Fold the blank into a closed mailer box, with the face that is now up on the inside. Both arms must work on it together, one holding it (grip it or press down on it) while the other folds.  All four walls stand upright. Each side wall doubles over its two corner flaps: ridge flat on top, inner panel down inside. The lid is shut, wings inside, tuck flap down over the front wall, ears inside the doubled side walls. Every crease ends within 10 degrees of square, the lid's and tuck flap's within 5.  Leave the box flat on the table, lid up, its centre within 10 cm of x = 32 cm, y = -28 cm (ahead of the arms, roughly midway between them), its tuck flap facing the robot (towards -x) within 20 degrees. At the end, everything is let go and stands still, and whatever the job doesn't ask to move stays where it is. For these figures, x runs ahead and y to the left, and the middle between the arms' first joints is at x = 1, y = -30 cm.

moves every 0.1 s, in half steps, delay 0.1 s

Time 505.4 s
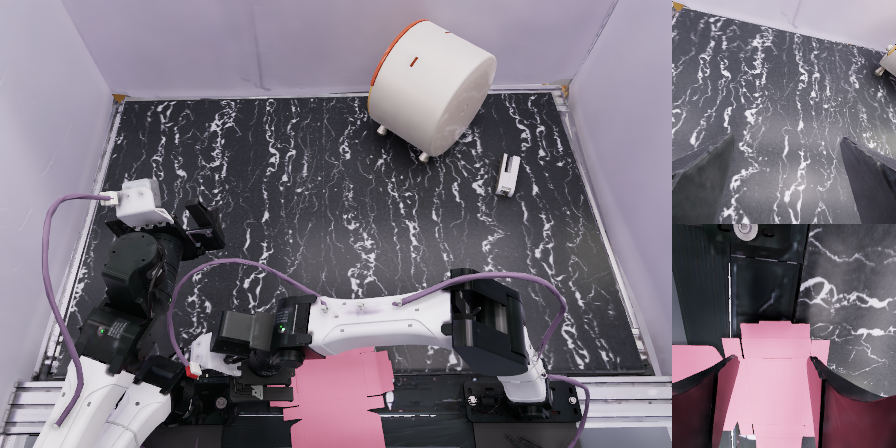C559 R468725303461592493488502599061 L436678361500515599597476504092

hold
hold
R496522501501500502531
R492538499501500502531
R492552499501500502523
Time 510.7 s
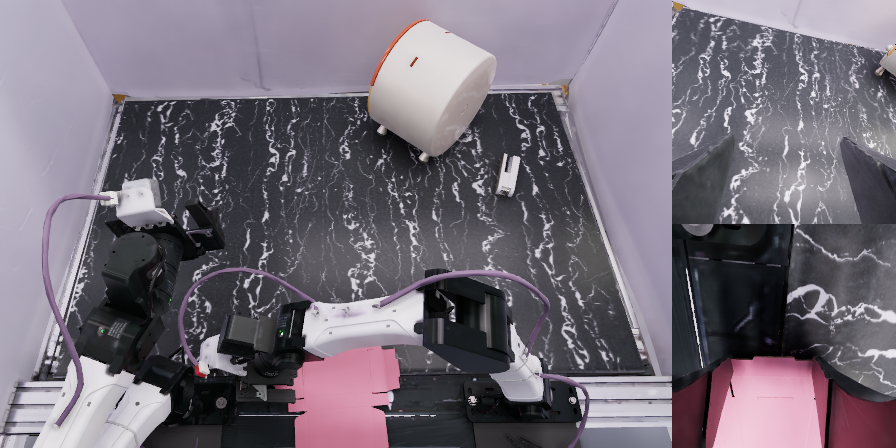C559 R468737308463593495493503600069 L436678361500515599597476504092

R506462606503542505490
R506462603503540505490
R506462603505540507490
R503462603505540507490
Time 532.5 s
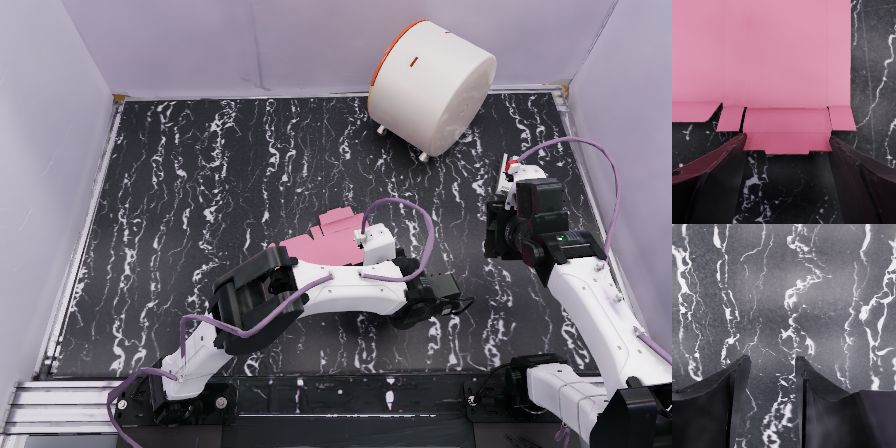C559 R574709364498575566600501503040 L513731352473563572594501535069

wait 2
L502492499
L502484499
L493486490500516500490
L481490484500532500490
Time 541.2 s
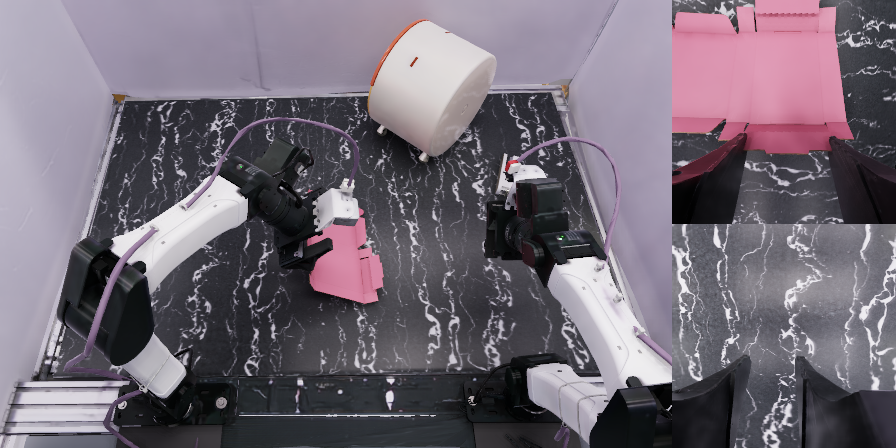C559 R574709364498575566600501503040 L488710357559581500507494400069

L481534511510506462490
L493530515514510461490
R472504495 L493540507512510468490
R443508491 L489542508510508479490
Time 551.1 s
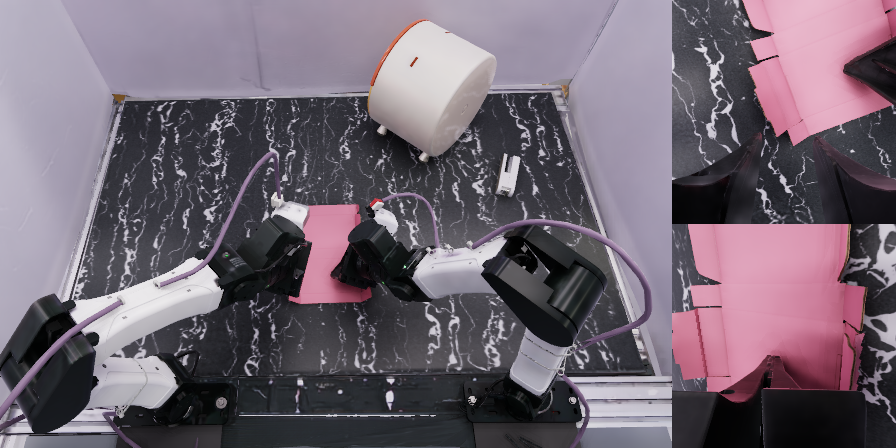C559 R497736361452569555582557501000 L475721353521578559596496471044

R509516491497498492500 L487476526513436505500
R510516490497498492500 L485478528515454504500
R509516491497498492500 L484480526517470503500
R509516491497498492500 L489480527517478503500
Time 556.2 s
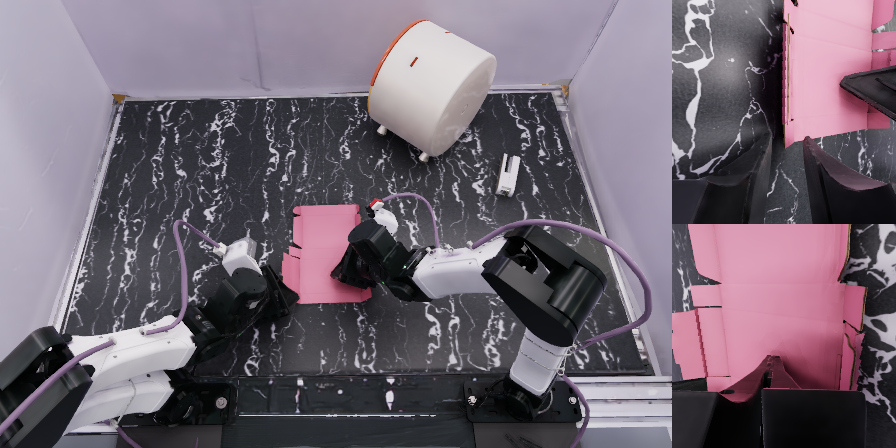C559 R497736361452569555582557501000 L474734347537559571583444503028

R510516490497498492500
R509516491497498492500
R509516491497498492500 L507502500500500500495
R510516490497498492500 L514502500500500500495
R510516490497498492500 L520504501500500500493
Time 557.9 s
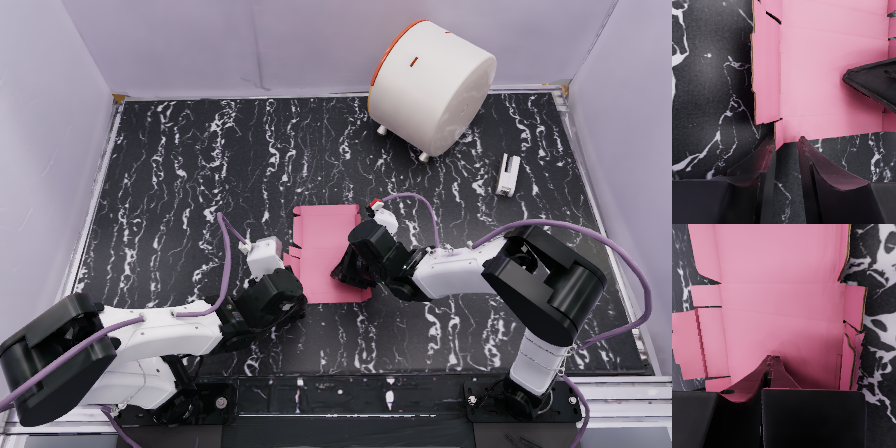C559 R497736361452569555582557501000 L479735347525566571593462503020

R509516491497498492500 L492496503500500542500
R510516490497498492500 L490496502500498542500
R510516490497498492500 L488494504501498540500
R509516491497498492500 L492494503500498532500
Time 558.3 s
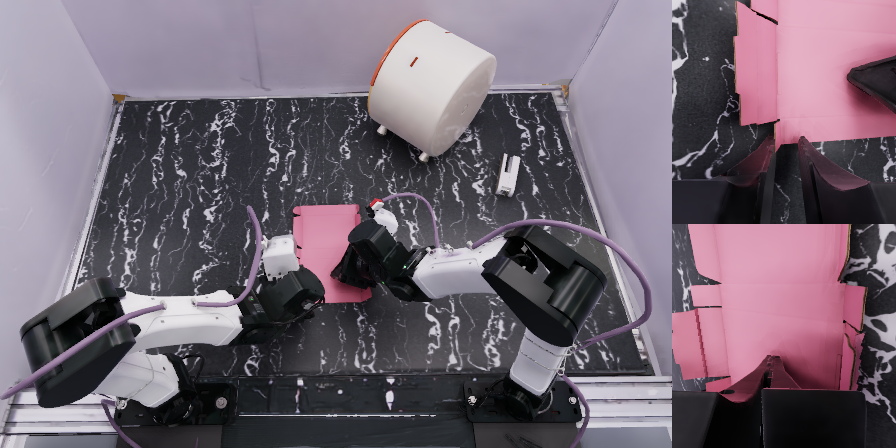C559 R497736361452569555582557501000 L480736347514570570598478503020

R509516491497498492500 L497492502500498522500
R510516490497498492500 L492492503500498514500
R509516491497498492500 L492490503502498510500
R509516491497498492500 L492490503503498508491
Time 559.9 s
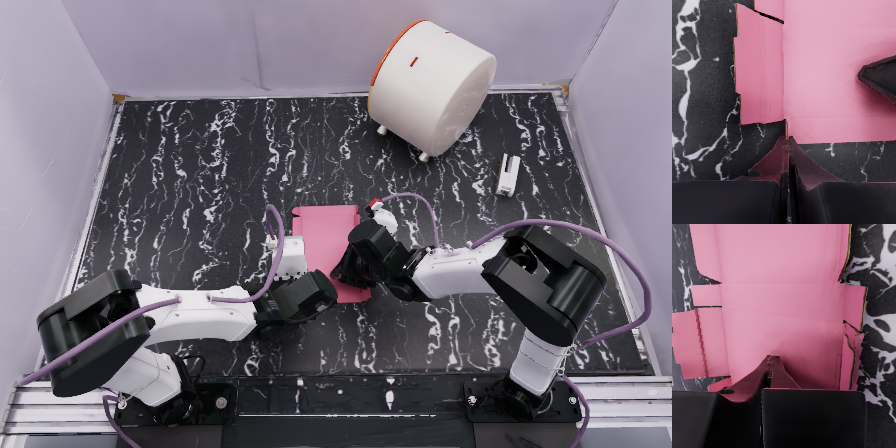C559 R497736361451568554582557501000 L479736347506571570599489502001

R511514495497500492500 L500492503
R514514495497502492500 L501492504
R514514495499502491500 L501494504
R514516495499502491500 L503496505
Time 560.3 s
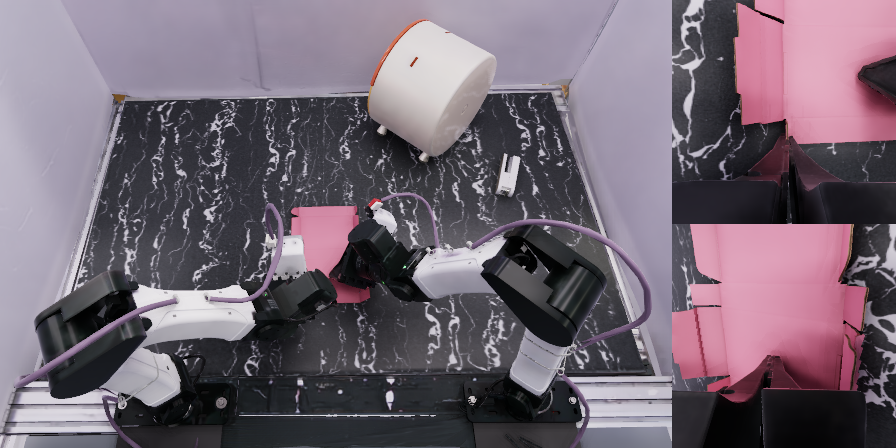C559 R497736361450568554581558502000 L479735347505571570599490503001

R514516495499502491500 L503496505
R514516495499502491500 L503496505
R514516495499502491500 L503496505502500499520
R514516495499502491500 L503498505502500499520
R514514495499502491500 L504498502502500499517
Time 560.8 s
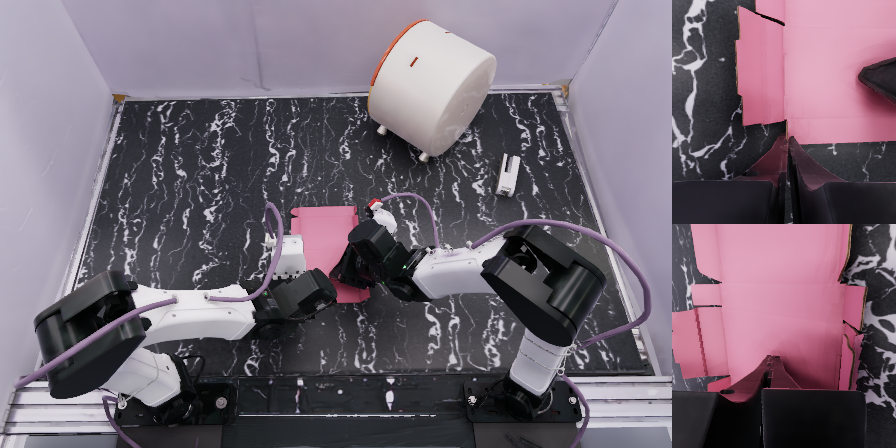C559 R497736361450568554582558502000 L478735347505571570599490503011

R513512498499502491500 L503504498
R513512498499502491500 L502508496
R513512498499502491500 L501508494
R513512498499502491500 L501508494
R513512498499502491500 L499488496
R513512498499502491500 L495466496
R512512496499502491500 L492446496
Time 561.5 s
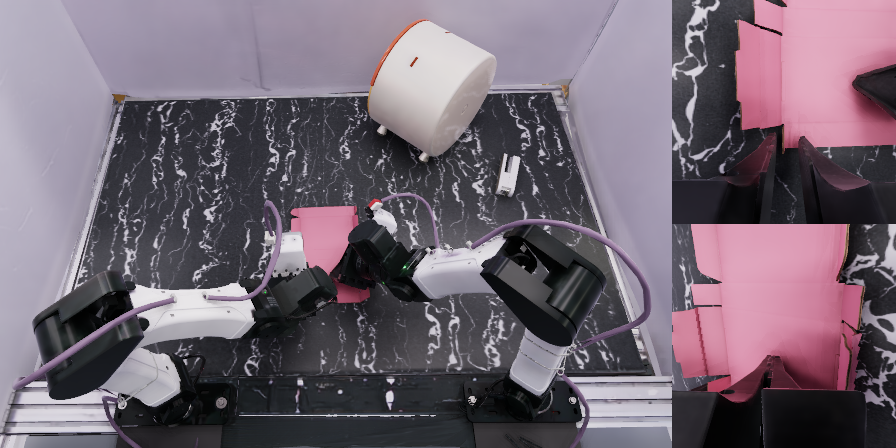C559 R497736361451568554582558502000 L479733348505570571599490504020

R512512496499502491500 L492430496
R512512496499502491500 L490448502484504499500
R513512498499502491500 L481474508469506497500
R513512498499502491500 L479494512456510497507
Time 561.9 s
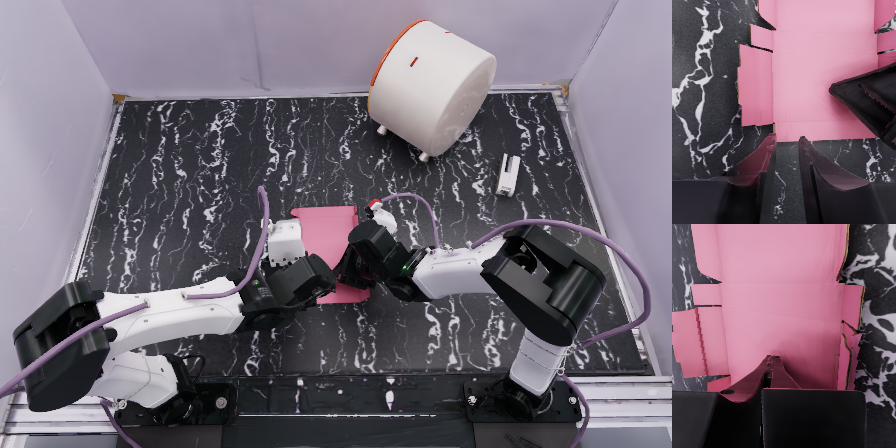C559 R497736361451568554582558502000 L479722350507570571599486504020

R513512498499502491500 L485502506448514492507
R513512498499502491500 L499502498443520488509
R513512498499502491500 L504506495442522487500
R513512498499502491500 L502514513438524485500
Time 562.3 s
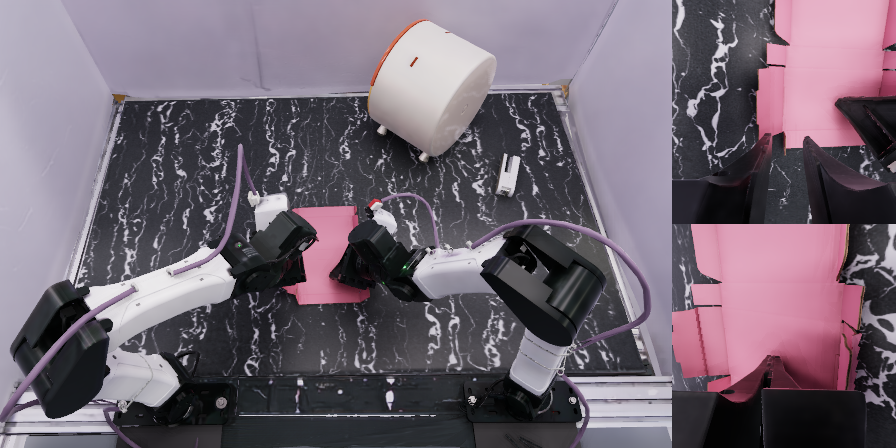C559 R497736361451568554582558502000 L476720356510580559598482508029

R512512496499502491500 L499518530439526482500
R512512496499502491500 L504518519451524486500
R513512498499502491500 L506516523453526482500
R513512498499502491500 L507512524451528478500
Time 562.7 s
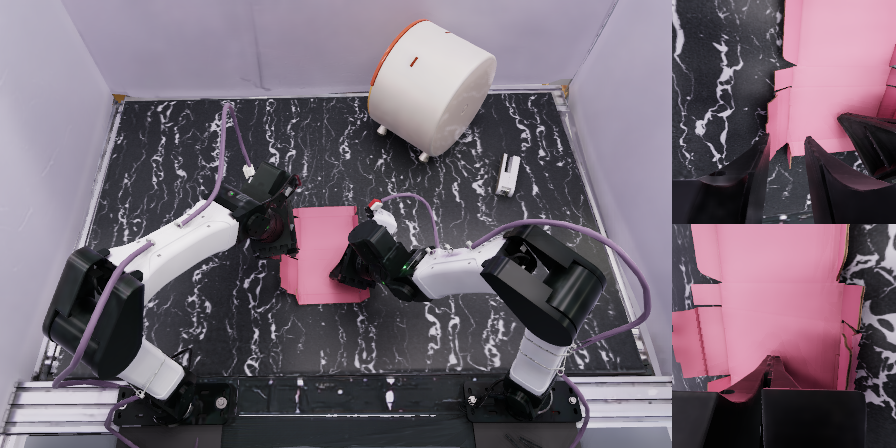C559 R497736361451568554582558502000 L473722365516591539597479509030

R513512498499502491500 L509506520459524480500
R512512496499502491500 L500510534456520479500
R513512498499502491500 L500510524450522477500
R513512498499502491500 L509504516456520479500
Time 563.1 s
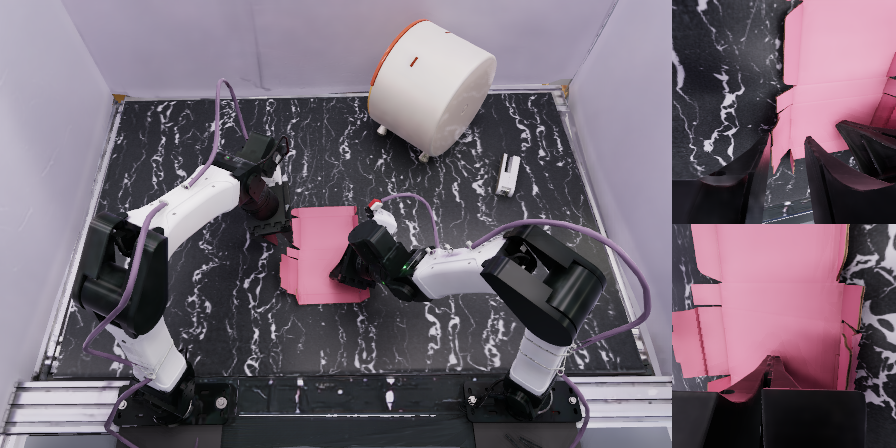C559 R497736361451568554582558502000 L472723374524594523596474506030

R513512498499502491500 L502516499465516471500
R512512496499502491500 L496522463469516463500
R512512496499502491500 L499522457472516453500
R513512498499502491500 L498530462474514450500
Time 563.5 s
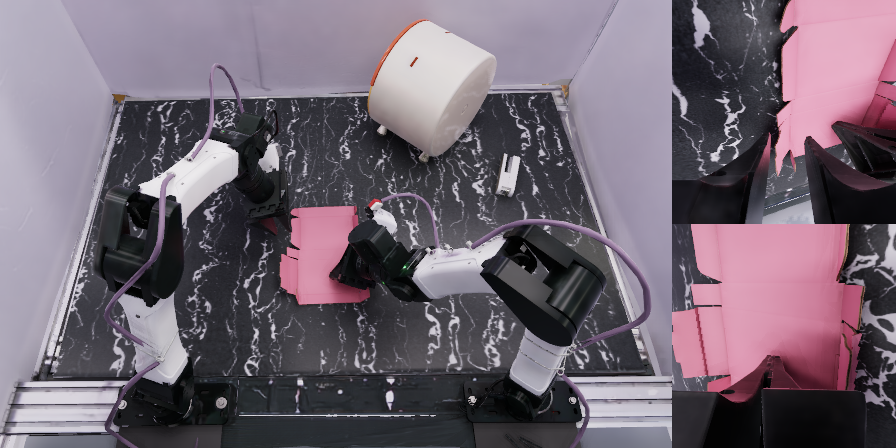C559 R497736361451568554582558502000 L470724379534593511594466504030

R513512498499502491500 L498534470477514446500
R513512498499502491500 L505536472478514444500
R512512496499502491500 L514524475482512454500
R513512498499502491500 L521512473488510465500
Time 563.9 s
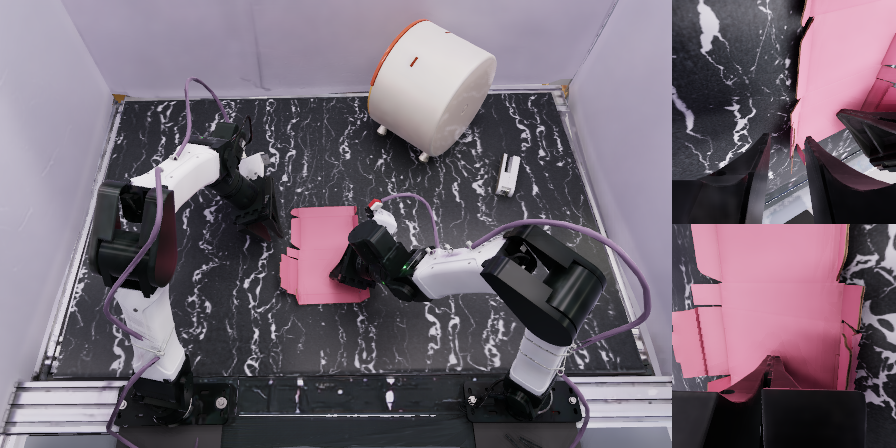C559 R497736361451568554582558502000 L467729378550587503586450505030

R513512498499502491500 L524500476489508474500
R513512498499502491500 L523498477490506478500
R512512496499502491500 L529508475489504481500
R512512496499502491500 L534518476489504484500
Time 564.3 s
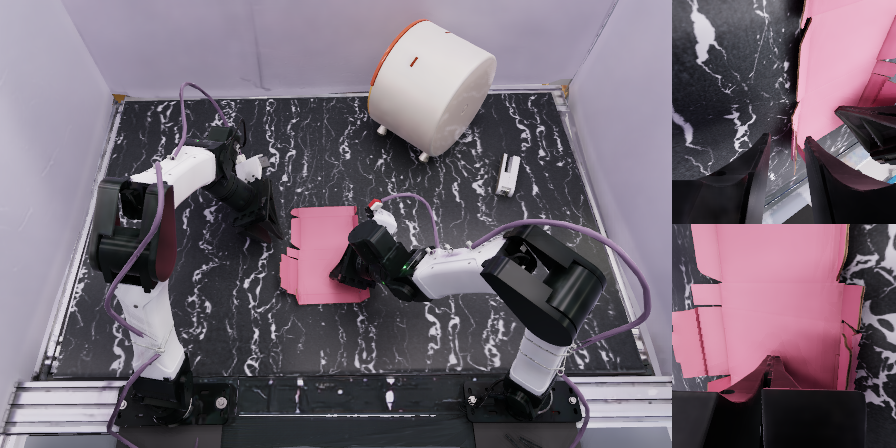C559 R497736361451568554582558502000 L467730378556583502583444503030

R513512498499502491500 L530520477490504485500
R513512498499502491500 L532522480489502488500
R513512498499502491500 L531520481489502488500
R512512496499502491500 L531518481489500488500
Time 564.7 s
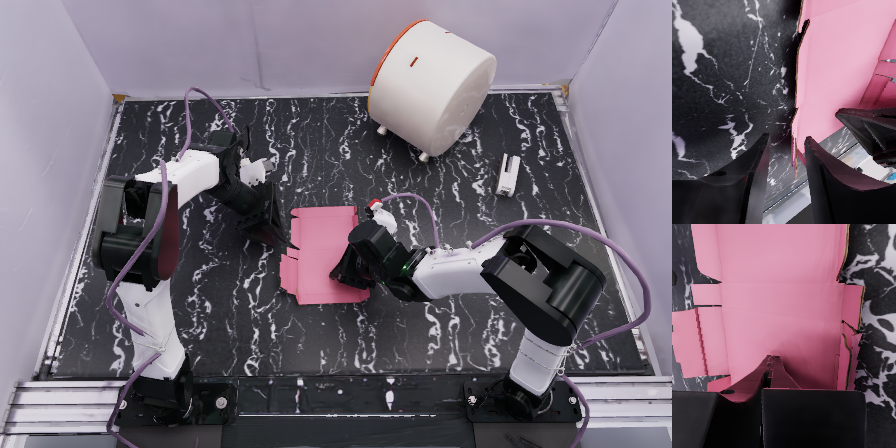C559 R497736361451568554582558502000 L469733377557582501582443501030

R513512498499502491500 L529518482488500489500
R513512498499502491500 L528516481488498489500
R513512498499502491500 L528516481488498489500
R512512496499502491500 L530518479488498489500
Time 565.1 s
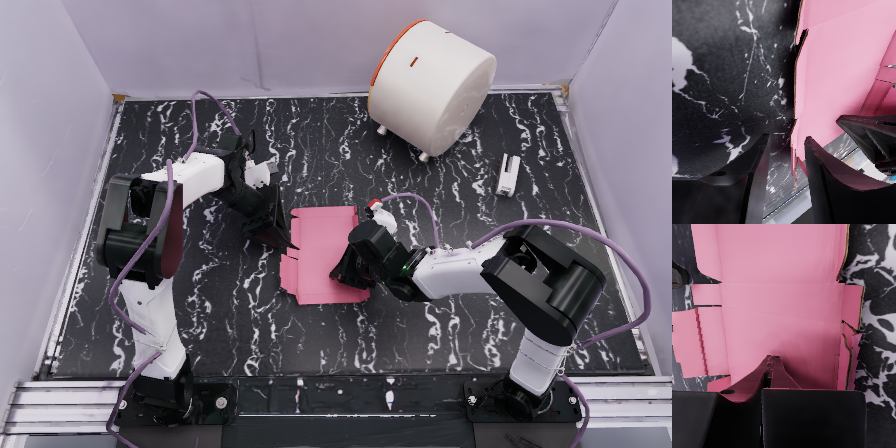C559 R497736361451568554582558502000 L471735377557582501582443501030

R512512496499502491500 L525514480488500489500
R513512498499502491500 L522512480488500489500
R513512498499502491500 L518506480488500489500
R513512498499502491500 L515504480488498489500
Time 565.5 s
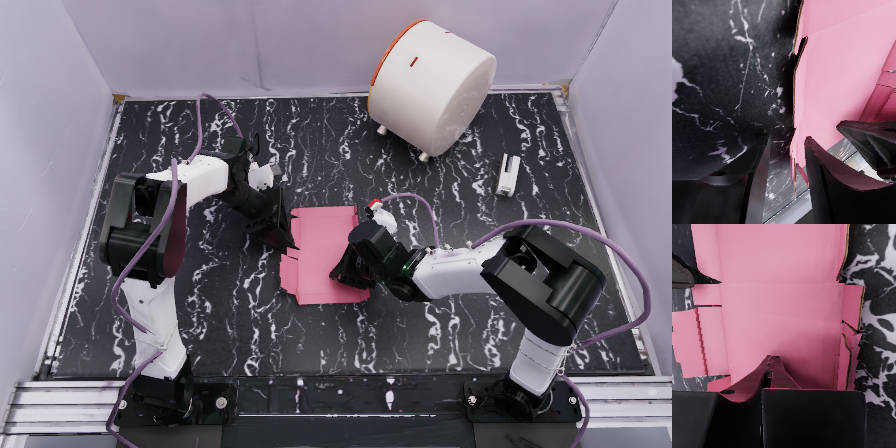C559 R497736361451568554582558502000 L472736377558582502582442501030

R512512496499502491500 L517502479486500490500
R513512498499502491500 L516502477486500490500
R513512498499502491500 L514502478489500491500
R513512498499502491500 L510500483491500494500
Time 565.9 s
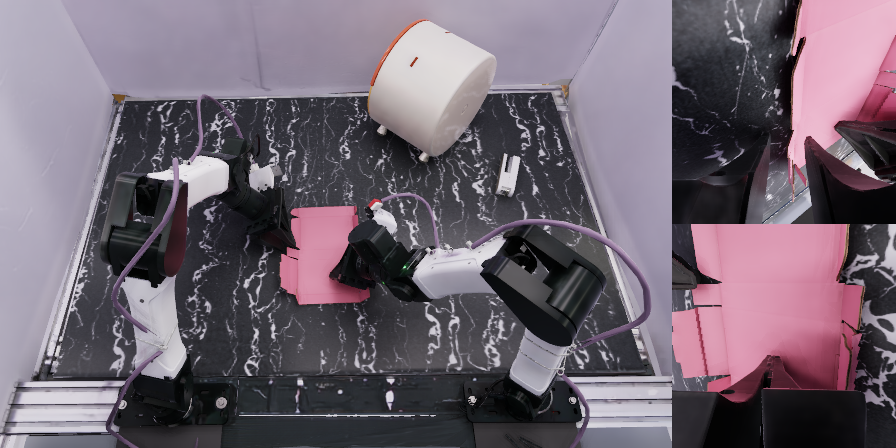C559 R497736361451568554582558502000 L473737377559580500580441502030

R512512496499502491500 L505500489495500496500
R512512496499502491500 L503496498
R512512496499502491500
R513512498499502491500
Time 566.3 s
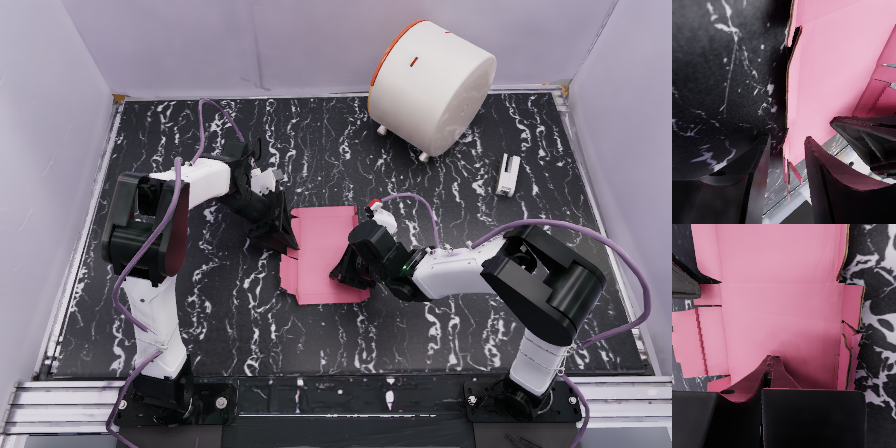C559 R497736361451568554582558502000 L474737375562579498579439504030

R513512498499502491500
R513512498499502491500 L502500499500498500493
R513512498499502491500 L504502495500498500493
R513512498499502491500 L511504495500498500490
R513512498499502491500 L517504496501498502495
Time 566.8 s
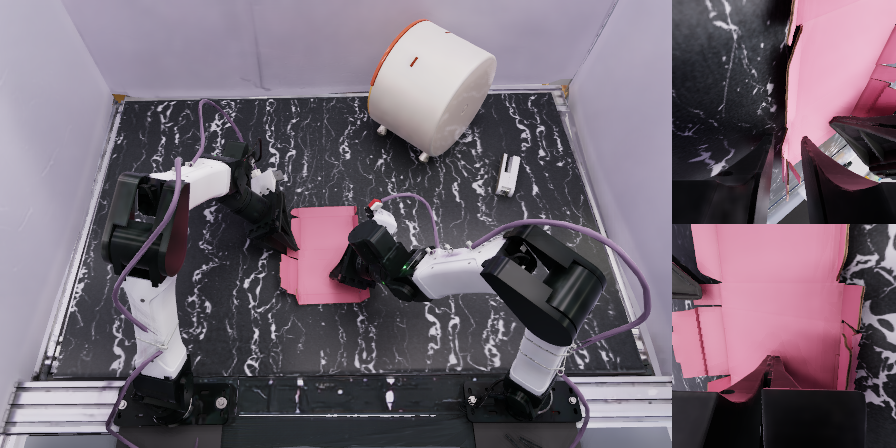C559 R497736361451568554582558502000 L475737374561579497579439505023

R512512496499502491500 L518498502
R512512496499502491500 L515494507
R512512496499502491500 L501498509504498509500
R513512498499502491500 L491504509504498519500
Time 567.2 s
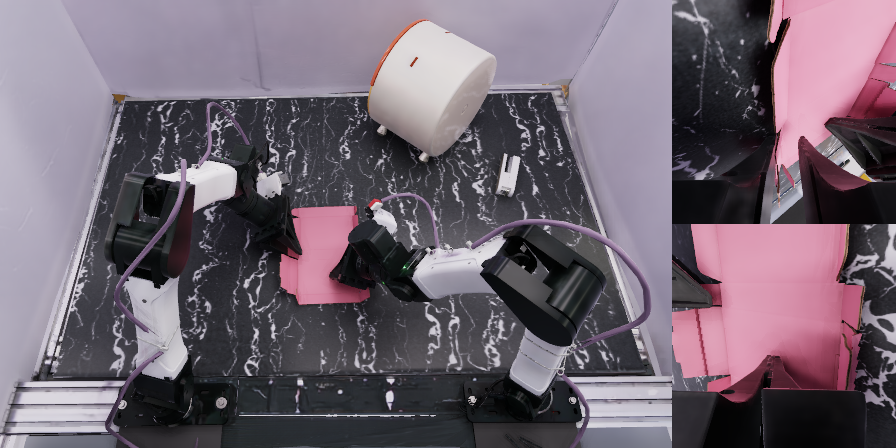C559 R497736361451568554582558502000 L478737373561579496579439506020

R513512498499502491500 L490504510505498528500
R513512498499502491500 L490502514505500535500
R513512498499502491500 L491498516505498538500
R513512498499502491500 L490498514506498540500
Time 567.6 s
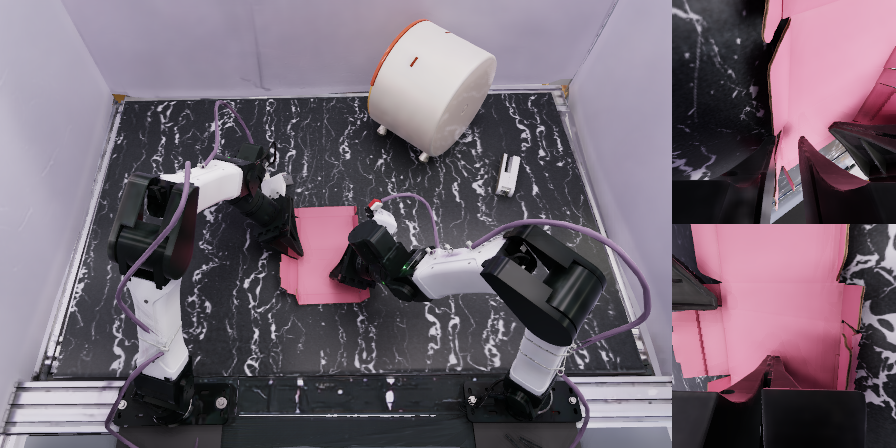C559 R497736361451568554582558502000 L478738372555584495584445505020

R513512498499502491500 L486502512504496541500
R512512496499502491500 L484504511503496542500
R512512496499502491500 L483504514504496544500
R512512496499502491500 L483502514504496544500
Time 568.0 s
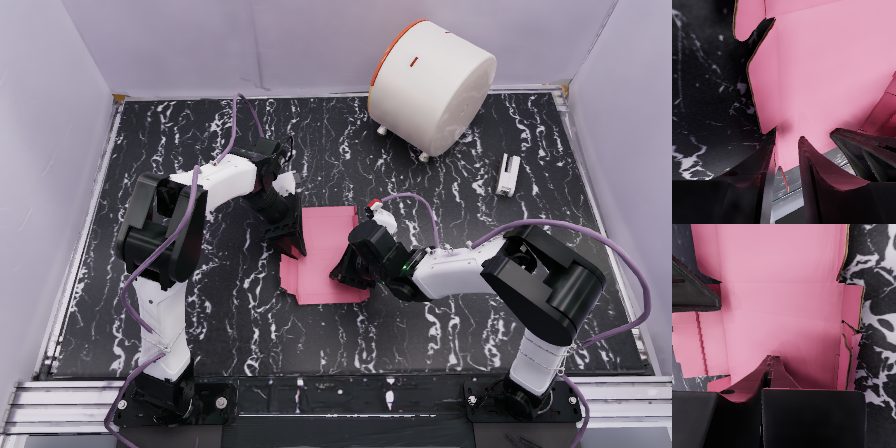C559 R497736361451568554582558502000 L479738373542591495591458504020

R513512498499502491500 L482502513504496544500
R513512498499502491500 L482502513504496544500
R513512498499502491500 L479502512504496544500
R513512498499502491500 L479500512504496544500
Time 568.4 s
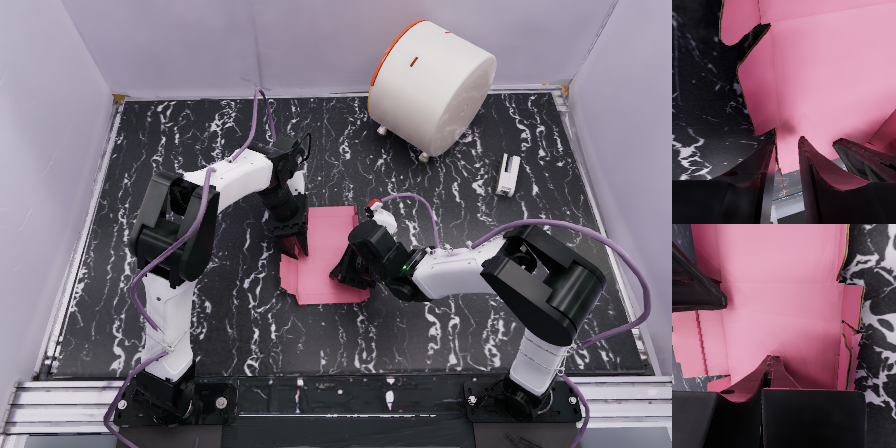C559 R497736361451568554582558502000 L480738373527596495596473503020

R513512498499502491500 L482498513505496535500
R513512498499502491500 L486496512504496527500
R513512498499502491500 L486494512505496518500
R512512496499502491500 L486494515505496514500
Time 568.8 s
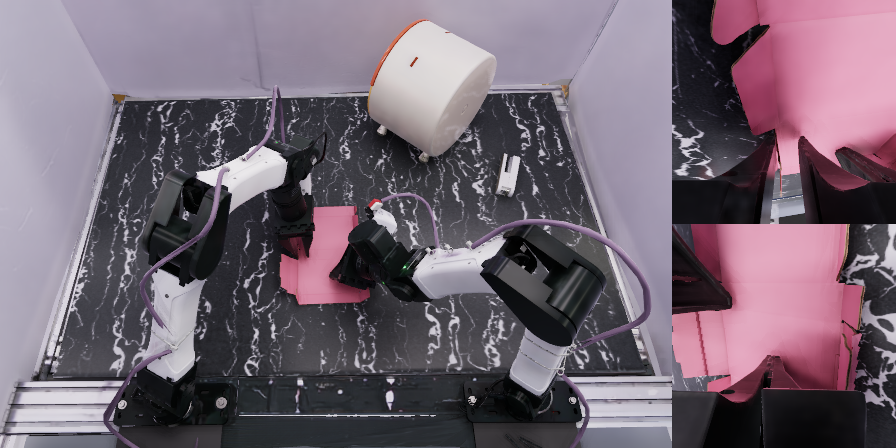C559 R497736361451568554582558502000 L480739373515599494599485503020

R512512496499502491500 L483494514506496513491
R512512496499502491500 L481494515507498510491
R513512498499502491500 L480496517507498510483
R513512498499502491500 L481496515507498507489
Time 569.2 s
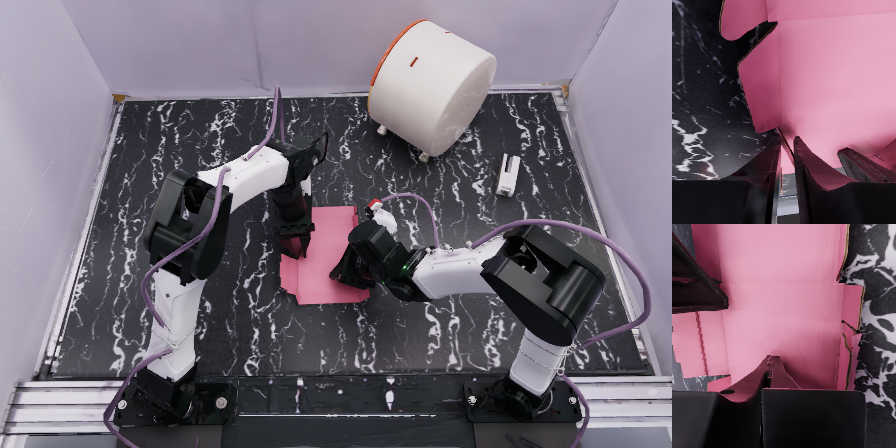C559 R497736361451568554582558502000 L479739372513599493599488504009

R513512498499502491500 L487496516508498504493
R513512498499502491500 L494494516508500501500
R513512498499502491500 L495494518508500501500
R513512498499502491500 L495494518508500501500
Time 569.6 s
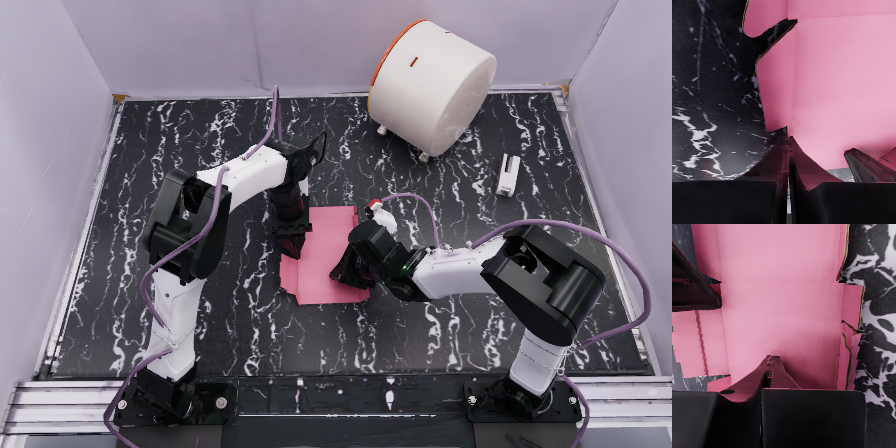C559 R497736361451568554582558502000 L478739372511599493599490505001

R512512496499502491500 L495494518508500501500
R512512496499502491500 L495494518508500501500
R512512496499502491500 L497494517508500501500
R513512498499502491500 L496494515508500501500
R513512498499502491500 L498494514507500503500
R513512498499502491500 L496494512507500503500
R513512498499502491500 L498494511507500503500
R513512498499502491500 L498494511507500503500
R513512498499502491500 L498494511506500501500
R512512496499502491500 L498494511506500501500
R512512496499502491500 L498494511506500501500
R512512496499502491500 L498494511506500501500
R513512498499502491500 L500496510
R513512498499502491500 L499496508
R513512498499502491500 L499496508
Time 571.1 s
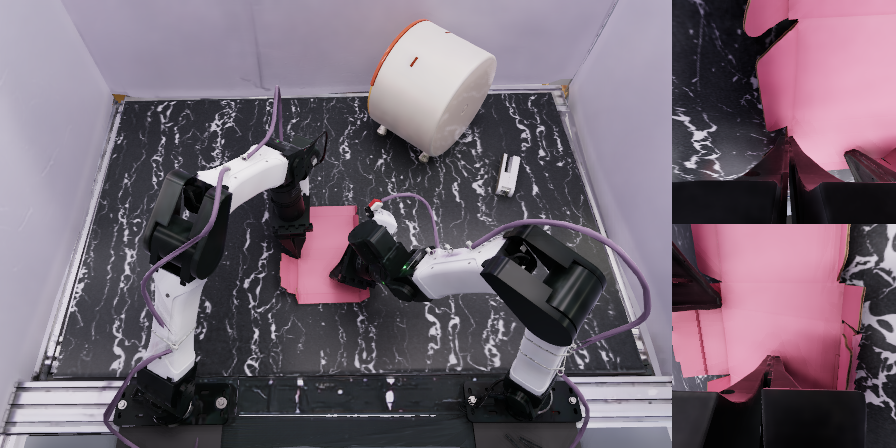C559 R497736361451568554582558502000 L478739372510599494599490504001

R512512496497502492500 L499496508
R514512495497502492500 L497496507
R513512494497502492500 L499496506
R513514494497500492500 L498496504
R513512494497500492500 L498496504
R513512494497500492500 L498496501
R511512492497500492500 L498496501
R511512492497500492500 L498496501500498500520
R513512494497500492500 L498496501500498500520
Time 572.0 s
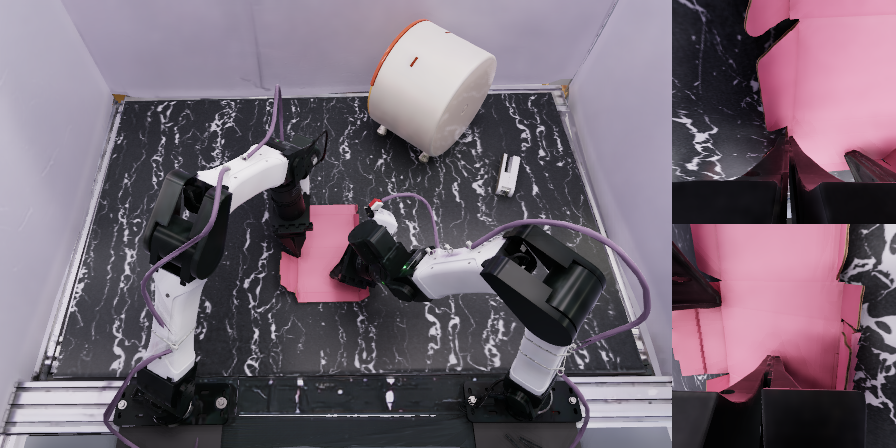C559 R497736361451568555582557502000 L478739373510599495599490504002

R513512494497500492500 L499496498500498500517
R513512494497500492500 L504502478492500499500
R513512494497500492500 L508512465486504498500
R511512495497500492500 L506516464484504499500
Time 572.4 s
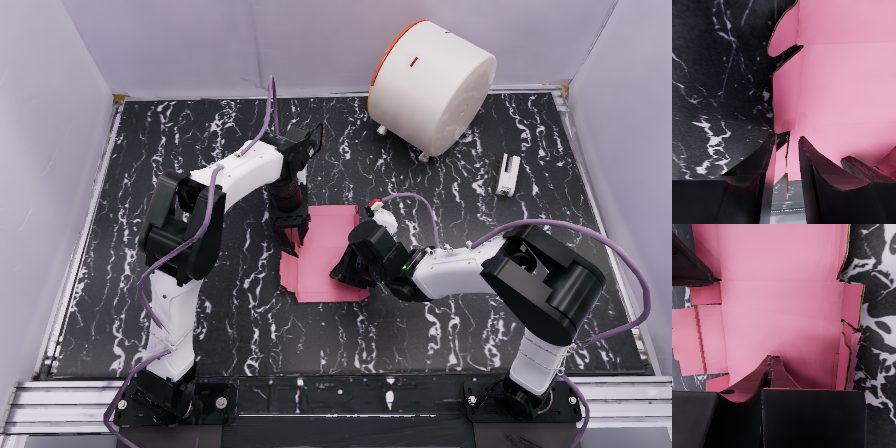C559 R497736361451568555582557502000 L477736379510599503599490505020

R513512494497500492500 L503516466486502500500
R513512494497500492500 L502492467486502500500
R511512495497500492500 L498470472488502501500
R513512494497500492500 L495446482492502499500
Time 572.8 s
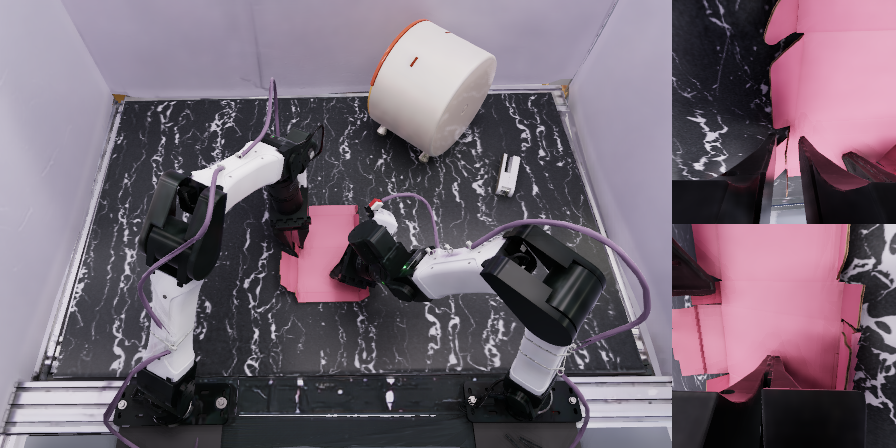C559 R497736361451568555582557502000 L477736376509600499599491505020

R513512494497500492500 L495426496
R513512494497500492500 L491432528506500484500
R511512495497500492500 L485452555514498471500
R513512494497500492500 L476476573517496461500
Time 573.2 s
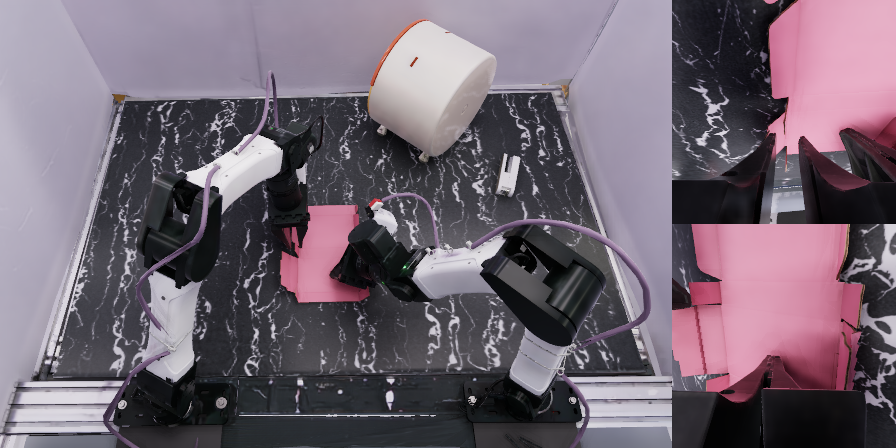C559 R497736361451568555582557502000 L476730375511599496599489505020

R511512495497500492500 L474490589521496456500
R513512494497500492500 L479498593523498452500
R511512495497500492500 L489500588524502451500
R511512495497500492500 L491504589525504448505
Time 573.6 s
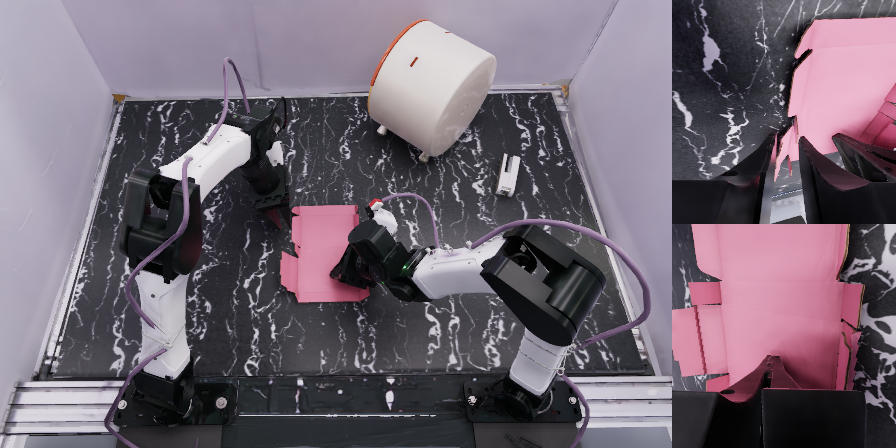C559 R497736361451568555582557502000 L471728385529596504595471511020

R513512494497500492500 L492508586524504451505
R513512494497500492500 L498514567520506462500
R513512494497500492500 L504520544512508475500
R510512493497500492500 L510522522507508485500
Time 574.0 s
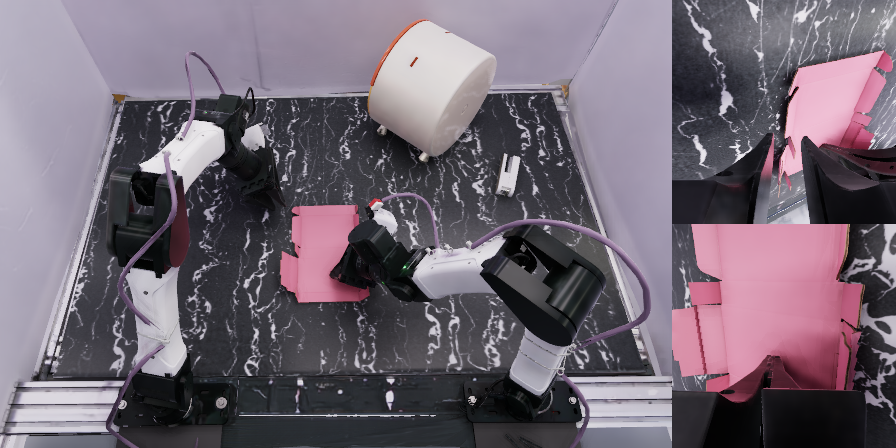C559 R497736361451568555582557502000 L467726396546588514587452510024

R511512492497500492500 L512520514505508489500
R511512495497500492500 L508518511504506492500
R514512495497502492500 L514532510503506493500
R513512494497502492500 L520544508501506494500
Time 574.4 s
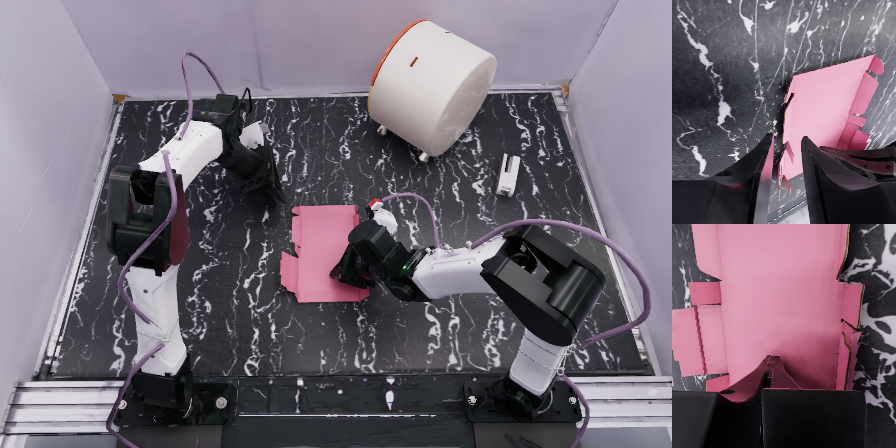C559 R497736361451568555582557502000 L468726397549586516586449508024

R513512494497500492500 L519544506500504497500
R513512494497500492500 L521544505
R514512495497502492500 L521536505
R511512495497500492500 L517534507
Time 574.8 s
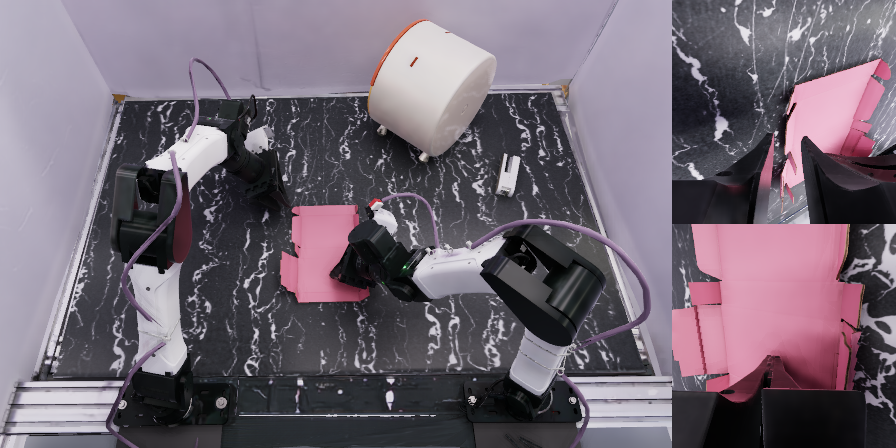C559 R497736361451568555582557502000 L470730398550585515585448506024

R513512494497500492500 L516536506
R514512495497502492500 L515536504
R513512494497500492500 L515536504
R511512495497500492500 L516534506
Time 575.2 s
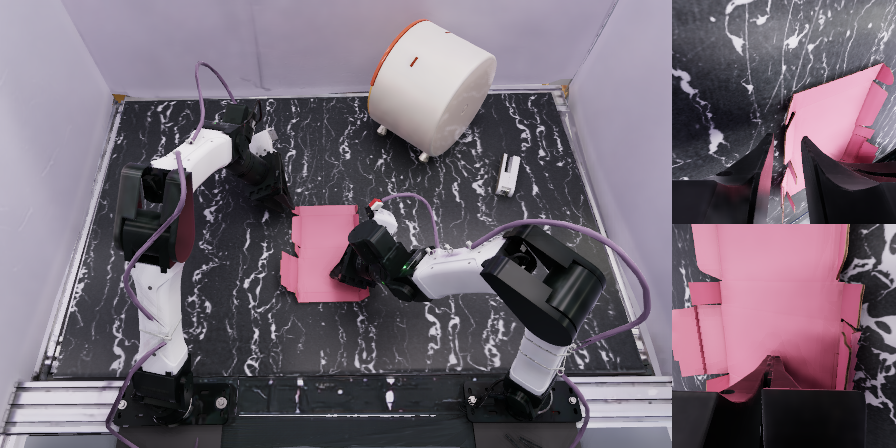C559 R497736361451568555582557502000 L472733398551585515585448505024

R513512494497500492500 L512530506
R511512495497500492500 L508526504
R513512494497500492500 L505520504
R513512494497500492500 L504520502
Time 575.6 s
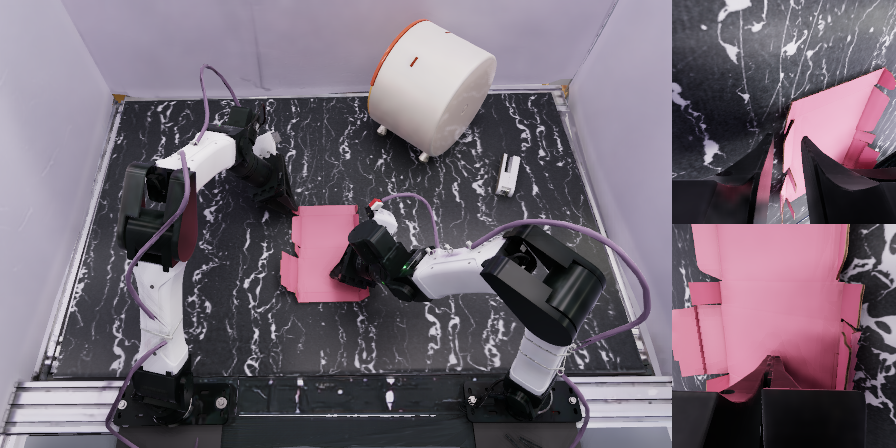C559 R497736361451568555582557502000 L473735398551585515585448505024

R511512495497500492500 L504518502
R511512495497500492500 L504518502
R513512494497500492500 L503516500
R511512495497500492500 L503512500
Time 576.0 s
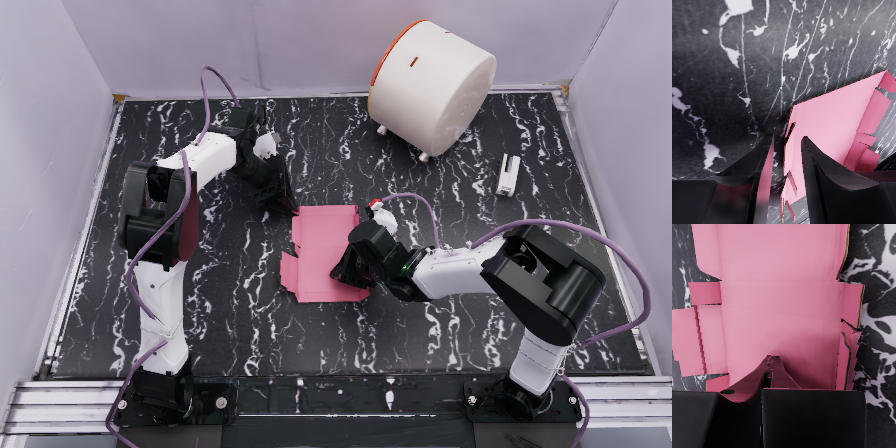C559 R497736361451568555582557502000 L473736398551585515585448505024

R511512495497500492500 L500506500
R513512494497500492500
R513512494497500492500
R511512495497500492500
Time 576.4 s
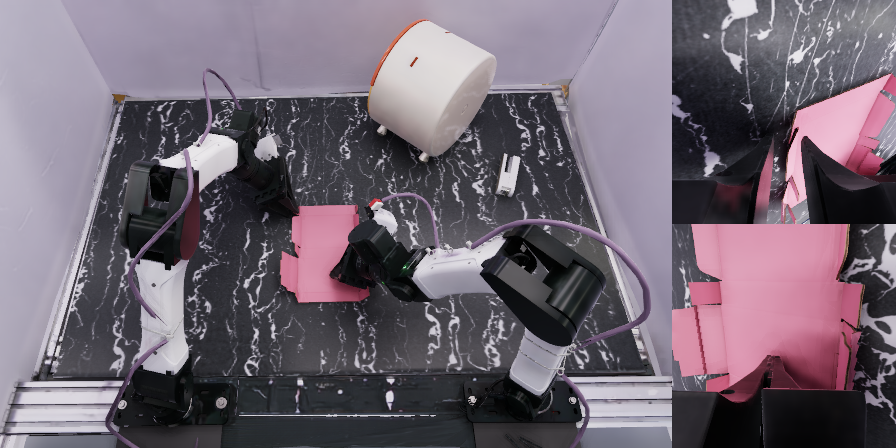C559 R497736361451568555582557502000 L474737398551585515585448506024

R511512495497500492500
R511512495497500492500 L505500504500502500500
R511512495497500492500 L511502509500504500500
R511512495497500492500 L516504509500504500495
R511512495497500492500 L520500511502504499495
R511512495497500492500 L517496507
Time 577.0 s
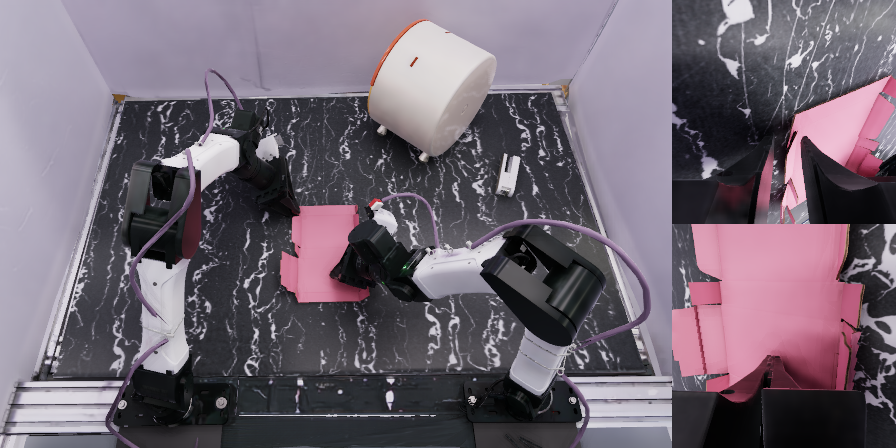C559 R497736361451568555582557502000 L475738399551585514585447505022

R511512495497500492500 L516490509
R511512495497500492500 L507494510501500509500
R510512493497500492500 L498498511501500519500
R511512492497500492500 L495498511502500528500
